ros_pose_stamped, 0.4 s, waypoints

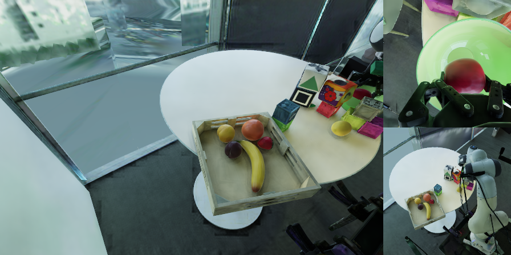R 469 -448 43, 0 0 -100, 86 52 0, 72. Camera 315 453 503, 59 -37 -72, -53 -85 0
pose: {position: {x: 0.4692, y: -0.4480, z: 0.0434}, orientation: {x: -0.491, y: -0.871, z: 0.000, w: 0.001}}
gripper: {position: 0.0719}

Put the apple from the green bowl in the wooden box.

pose: {position: {x: 0.4661, y: -0.4429, z: 0.0423}, orientation: {x: -0.494, y: -0.870, z: 0.000, w: 0.002}}
gripper: {position: 0.0323}
